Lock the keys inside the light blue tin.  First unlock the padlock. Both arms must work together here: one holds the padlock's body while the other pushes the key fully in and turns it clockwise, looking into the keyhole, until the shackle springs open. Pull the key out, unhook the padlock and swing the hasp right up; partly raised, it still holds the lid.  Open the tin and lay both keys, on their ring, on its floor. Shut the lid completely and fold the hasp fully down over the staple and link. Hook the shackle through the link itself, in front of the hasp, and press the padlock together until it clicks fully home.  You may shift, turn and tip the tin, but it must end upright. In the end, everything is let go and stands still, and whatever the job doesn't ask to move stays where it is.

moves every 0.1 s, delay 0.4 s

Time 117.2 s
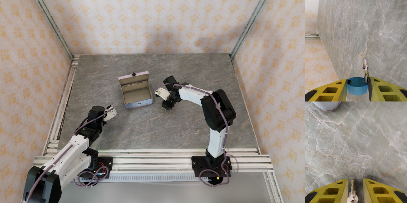C560 R516735377473595518554500584015 L423717361480560577537578449023

R501502498
R501502498
R500502499
hold
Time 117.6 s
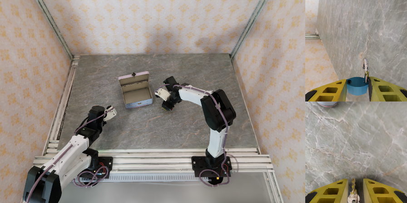C560 R517736377473595517554500584015 L423717361480560577537578449023

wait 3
R501501500500500500495
R501501500500500500495
R500501500500500500494
R501501500500500500495
R501501500500500500495
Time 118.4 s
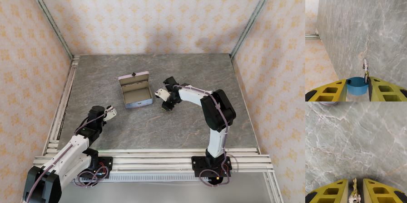C560 R517736376474595517554500584013 L423717361480560577537578449023

hold
hold
hold
R501501500500500500505
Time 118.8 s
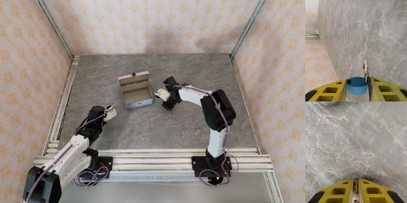C560 R517736376474595517554500584004 L423717361480560577537578449023

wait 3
R500483499
R499465499
R496448500500499499500
R491432504501498500500
R485428505504491498500
R482433500504484494500
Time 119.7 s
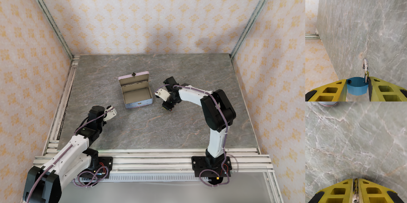C560 R517736376474595516554500584004 L423717361480560577537578449023

R479445495504479491500
R477454493503475488500
R475470494502474486500
R473483495501474484500
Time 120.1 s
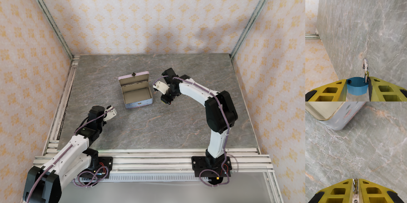C560 R513720380473594519552498586004 L423717361480560577537578449023

R471493495501474484500
R469496496502473484500
R467501498503473485500
R467505499504473485500
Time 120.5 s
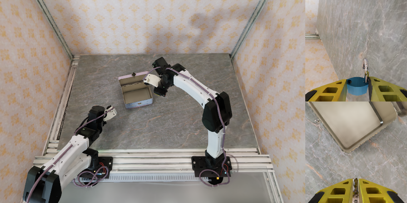C560 R502703382474594522531487594004 L423717361480560577537578449023

R470512498504475485500
R476516497503477486500
R484515496502482488500
R491516497500487490500
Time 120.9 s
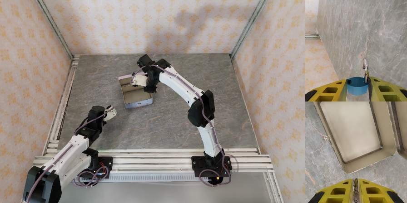C560 R488701384478595521504479598004 L423717361480560577537578449023

R495515497499492492500
R497515497499495493500
R498515495498496494500
R498513493498496495500
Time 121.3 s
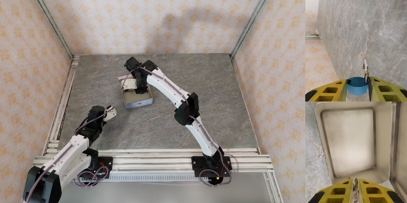C560 R477705386482596523483474595004 L423717361480560577537578449023

R498511494498497496500
R498510495498497496500
R496511496499497496500
R497511496498497496500
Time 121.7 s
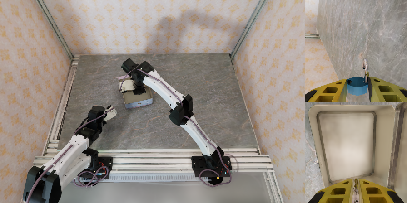C560 R475708387483596523479474594004 L423717361480560577537578449023

R499510495498498496500
R500507495498498496500
R501504495498498496500
R501504495498498496500
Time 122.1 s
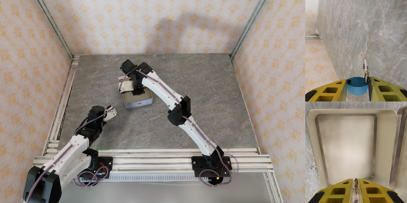C560 R473710387483596523478473594004 L423717361480560577537578449023

R501504495498498496500
R501504495498498496500
R501504495498498496500
R502504496498498497500
R502502498
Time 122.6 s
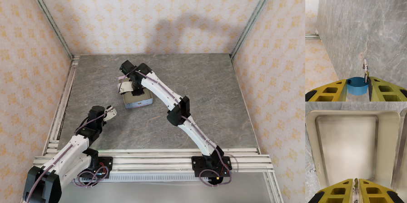C560 R473711387484596523477474594004 L423717361480560577537578449023

hold
hold
R499499502
hold
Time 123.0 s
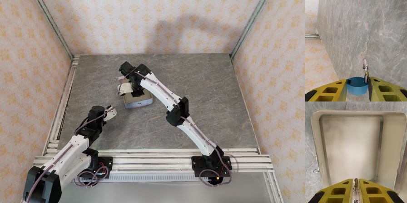C560 R473712386485597522475475594004 L423717361480560577537578449023

R499499502
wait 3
R498509503
R497517505
R496525506
R495527508
R493526510502500503500
R492525510503500504500
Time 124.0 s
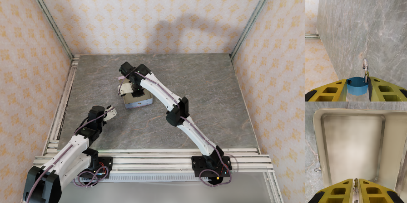C560 R473713386486597521474476594004 L423717361480560577537578449023

R490506511505500507500
R484484517509500511500
R490488512506500508500
R493488509504500506500
